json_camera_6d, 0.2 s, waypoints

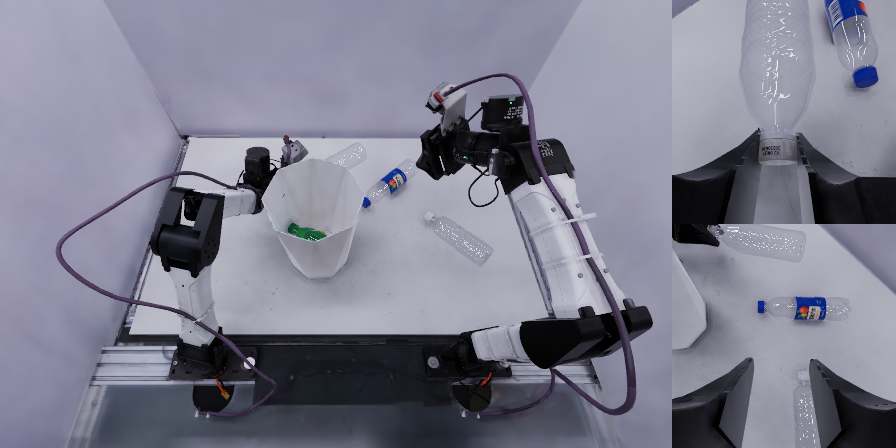R 197 -146 682, -50 -31 81, 75 -63 23, 48. L -72 -134 957, 79 -31 53, 59 64 -50, 28. Camera 854, 0 -51 -86
{"right": {"position": [0.197, -0.146, 0.682], "rotation": [-0.438, -0.717, -0.543, 0.745, -0.627, 0.226], "gripper": 0.048}, "left": {"position": [-0.072, -0.134, 0.957], "rotation": [0.180, -0.701, -0.690, 0.585, 0.640, -0.497], "gripper": 0.028}}

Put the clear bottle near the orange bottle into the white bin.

{"right": {"position": [0.197, -0.145, 0.682], "rotation": [-0.438, -0.717, -0.543, 0.745, -0.627, 0.226], "gripper": 0.048}, "left": {"position": [-0.082, -0.144, 0.946], "rotation": [0.209, -0.678, -0.705, 0.574, 0.669, -0.472], "gripper": 0.000}}
